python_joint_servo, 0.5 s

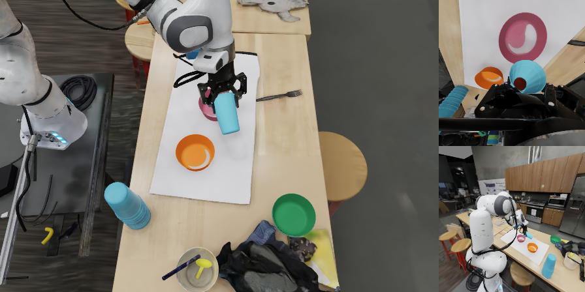R joints 16 7 -17 -130 -30 138 98, 550 -63 113, 8 -35 -93, 97 24 0, 71. Camera 493 -591 902, 3 45 -89, 100 -7 0
arm.servo_j([0.276, 0.120, -0.289, -2.264, -0.518, 2.416, 1.702])
arm.gripper.move(0.071)

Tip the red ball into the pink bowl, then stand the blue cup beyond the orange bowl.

arm.servo_j([0.275, 0.108, -0.289, -2.276, -0.517, 2.418, 1.701])
arm.gripper.move(0.030)
